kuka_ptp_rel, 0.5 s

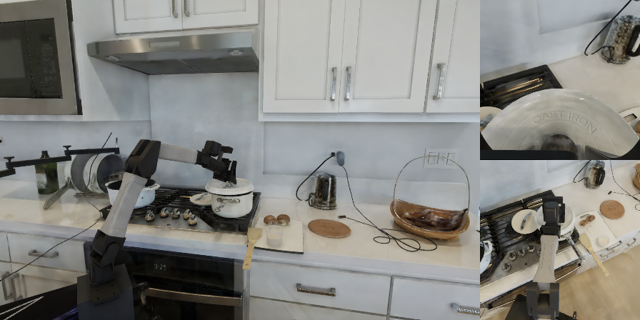R joints 18 118 104 -10 0 0, 569 190 191, 86 29 -42, 32 -95 0, 60. Camera -25 -814 497, 54 83 -17, 84 -54 1

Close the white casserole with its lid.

PTP_REL {A1 -0.11, A2 -0.11, A3 -0.44, A4 0.73, A5 -0.11, A6 -0.01}
GRIP(61.2)
